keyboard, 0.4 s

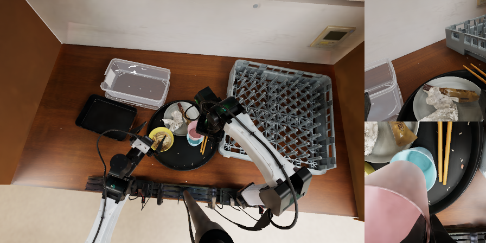R 103 709 201, -11 99 2, 95 11 -28, 5. L -102 708 204, 55 6 83, 82 18 -55, 93. Camera 905, 1 94 33, 100 -1 0

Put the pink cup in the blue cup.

R> d4 f48 s3 k1 l1 x5
